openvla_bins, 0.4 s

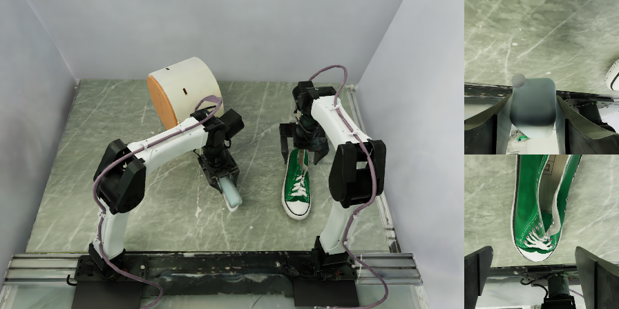R 217 16 979, 0 53 85, 100 2 -1, 85. L -17 94 932, 15 61 78, 90 -40 14, 40. Camera 953, 3 -52 -85

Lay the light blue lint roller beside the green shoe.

86 158 73 182 122 104 255 128 128 128 128 128 128 0
